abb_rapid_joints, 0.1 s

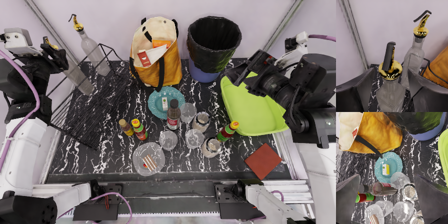R joints 2 67 83 -37 -13 30, 341 -233 384, 90 27 -35, 5 -85 -53, 86. L joints 12 78 71 11 8 0, 453 385 394, 99 8 6, 8 -100 -1, 57. Camera 28 -13 780, 43 1 -90, -1 -100 -2
T_ROB_R: MoveAbsJ [2.0,66.8,83.1,-37.4,-13.4,29.6], vmax, fine, tool0;
T_ROB_R: g_MoveTo 86.4;
T_ROB_L: MoveAbsJ [12.4,77.9,70.6,11.1,8.0,-0.4], vmax, fine, tool0;
T_ROB_L: g_MoveTo 56.5;

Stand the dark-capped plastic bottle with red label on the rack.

T_ROB_L: MoveAbsJ [12.5,79.3,70.5,8.0,8.0,-0.4], vmax, fine, tool0;
T_ROB_L: g_MoveTo 56.9;
